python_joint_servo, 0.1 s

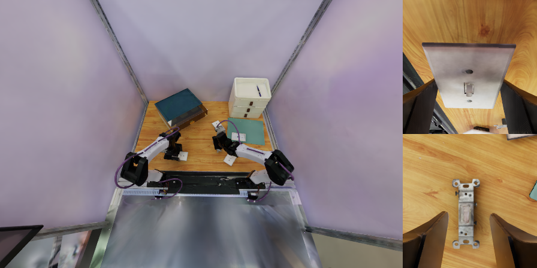R joints 44 81 41 -6 17 17, 278 -91 75, 68 26 -68, 35 -94 0, 50. L joints -22 77 46 -60 0 -107, 179 195 57, -2 1 -100, 100 -10 -2, 70. Camera -158 25 954, 50 1 -86, 2 -100 0
right.servo_j([0.775, 1.407, 0.719, -0.105, 0.298, 0.293])
right.gripper.move(0.050)
left.servo_j([-0.391, 1.343, 0.804, -1.049, 0.003, -1.864])
left.gripper.move(0.070)

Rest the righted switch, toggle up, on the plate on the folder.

left.servo_j([-0.392, 1.332, 0.818, -1.057, 0.001, -1.865])
left.gripper.move(0.056)
